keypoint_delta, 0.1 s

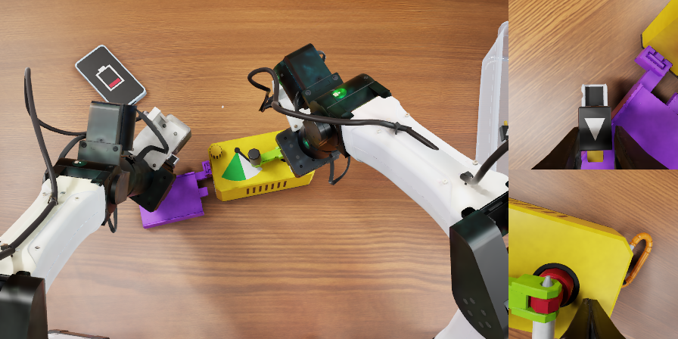R 89 826 300, -11 98 15, 88 2 47, 0. L -137 860 278, 26 90 36, 81 0 -58, 19. Camera 906, 1 95 31, 100 -1 0

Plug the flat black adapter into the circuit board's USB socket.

R503523495516503484516502483 L501488504506496497544496482
